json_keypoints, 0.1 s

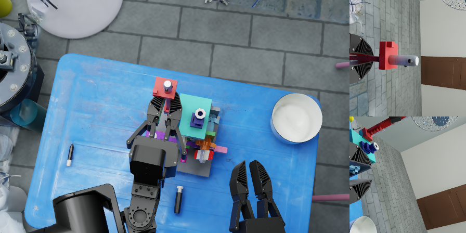R 261 -136 200, 99 12 -12, 8 -94 -34, 21. L 381 15 259, 95 -17 -26, -18 -98 0, 8. Camera 172 0 1089, 21 0 -98, 1 -100 0
{"right": {"points": [143.2, -150.9, 213.4, 259.8, -117.0, 206.5, 263.0, -155.0, 192.6]}, "left": {"points": [267.6, 35.6, 290.3, 378.8, 0.8, 258.6, 383.9, 28.5, 258.6]}}

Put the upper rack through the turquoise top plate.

{"right": {"points": [143.4, -151.0, 213.3, 260.1, -117.1, 206.4, 263.2, -155.2, 192.5]}, "left": {"points": [266.7, 36.0, 281.6, 378.6, 5.0, 249.8, 382.3, 24.6, 249.9]}}
